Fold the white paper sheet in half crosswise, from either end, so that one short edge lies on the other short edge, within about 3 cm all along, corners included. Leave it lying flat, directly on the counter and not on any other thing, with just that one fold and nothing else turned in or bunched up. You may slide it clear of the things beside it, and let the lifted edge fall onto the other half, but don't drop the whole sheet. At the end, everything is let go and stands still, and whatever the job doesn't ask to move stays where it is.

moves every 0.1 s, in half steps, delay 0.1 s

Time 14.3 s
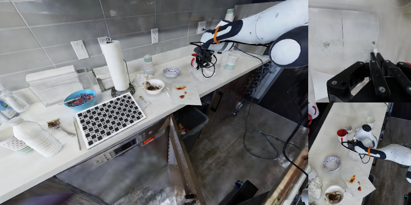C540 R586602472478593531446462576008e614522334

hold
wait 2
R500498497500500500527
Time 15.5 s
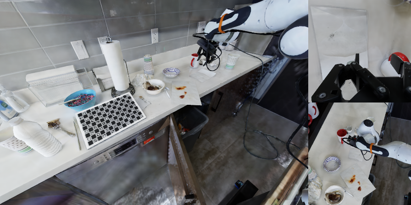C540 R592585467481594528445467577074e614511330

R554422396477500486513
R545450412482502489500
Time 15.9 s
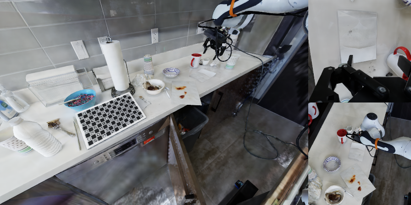C540 R598575458485596522444473578087e615501324

R514492458491500492500
R510496469492500494500
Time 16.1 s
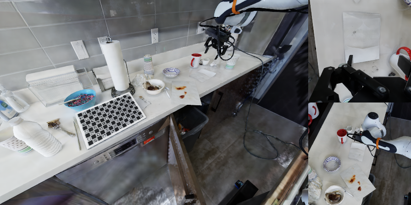C540 R599574456485597520444475579087e616498323

R509496474493500495500
R510494478495502494500
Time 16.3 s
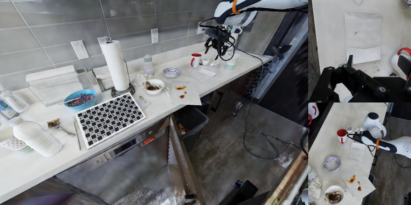C540 R599575455485597520444475579087e616498322

R508492479495500494500
R505490482496502496500
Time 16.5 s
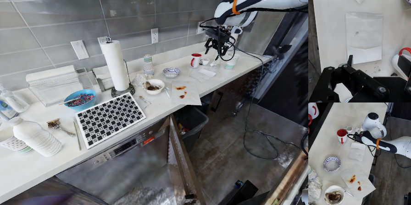C540 R599575454486597519444476579087e616498322

R501492486
R501496492
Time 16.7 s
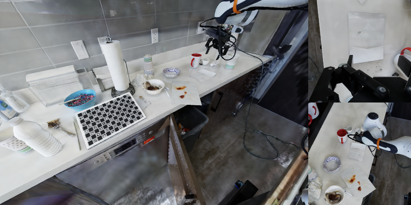C540 R600573453488598518444478580087e616497321

R499500496
hold
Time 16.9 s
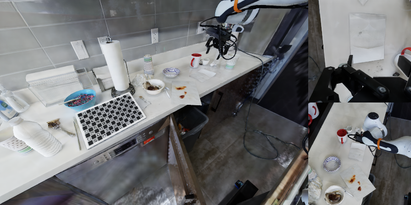C540 R600573452488598518444479580087e616496321

R499504501
R498502504
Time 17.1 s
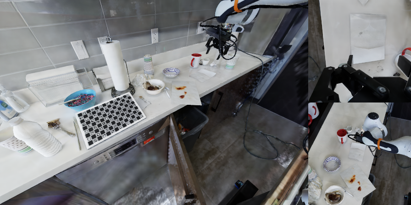C540 R600573452488598517444479580087e616496321

R500500506
R500500506
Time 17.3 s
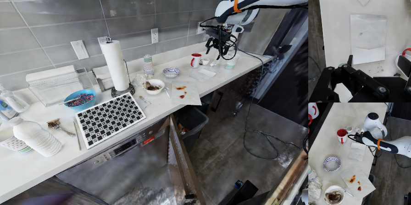C540 R600574452488598517444479580087e616496321

R502500506
R502500506
R502500506
R500500506
R500500506
R500498506
R500498506
R500498506
R500498506
R498500504
R498502504
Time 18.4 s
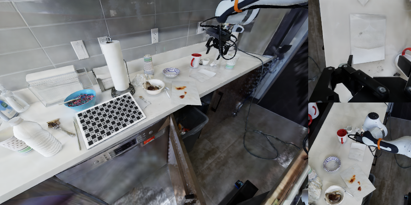C540 R600573452488598518444479580087e616496321

hold
hold
R501502504
R501502504
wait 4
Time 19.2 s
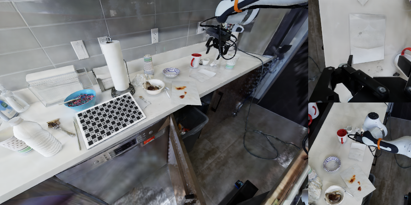C540 R600573452488598518444478580087e616496321

hold
hold
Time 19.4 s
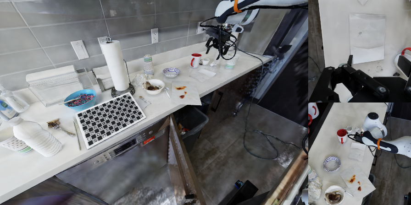C540 R600574453488598518444478580087e616496321

hold
hold
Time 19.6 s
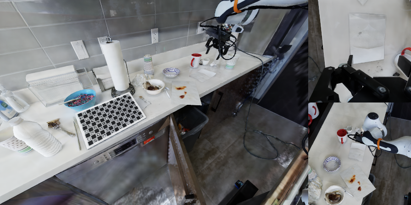C540 R600574453488598518444478580087e616496321

hold
hold
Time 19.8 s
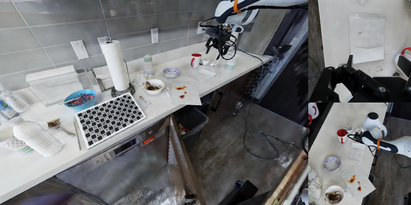C540 R600573453488598518444478580087e616496321

done
